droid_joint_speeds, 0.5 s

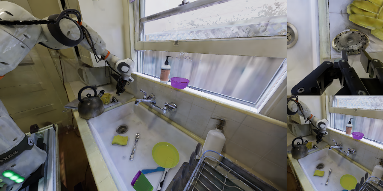R joints 29 47 -9 -81 27 110 7, 573 316 95, -37 21 -90, 3 98 21, 30. Camera 239 -460 499, 58 67 -46, 76 -65 1

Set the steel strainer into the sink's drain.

[0.01, 0.07, 0.04, -0.06, 0.03, 0.16, 0.03, 0.66]
